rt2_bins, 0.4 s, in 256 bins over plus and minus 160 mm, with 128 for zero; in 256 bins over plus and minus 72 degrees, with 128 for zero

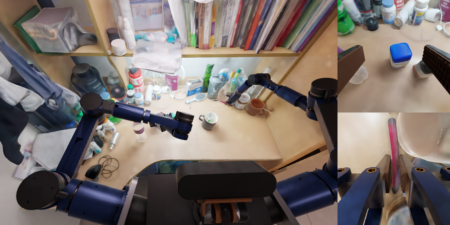R 666 -389 19, 23 11 -97, 83 -53 14, 10. L 442 138 192, 69 33 -65, 43 -90 0, 74. Camera -56 91 985, 56 -2 -83, -4 -100 0

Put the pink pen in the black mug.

0 124 131 137 128 128 128 255 128 128 128 128 128 128 0
